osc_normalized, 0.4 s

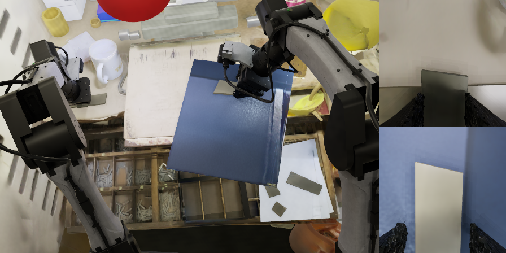R 411 -5 133, 4 49 -87, 99 -13 -2, 53. L 445 441 27, 40 6 -91, 16 -99 1, 33. Camera -111 24 816, 51 11 -86, 7 -99 -8

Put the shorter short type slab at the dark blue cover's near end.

[-0.006, -0.003, 0.090, 0.003, 0.005, -0.003, -0.14, -0.010, -0.011, 0.191, 0.000, -0.003, -0.037, 1.00]
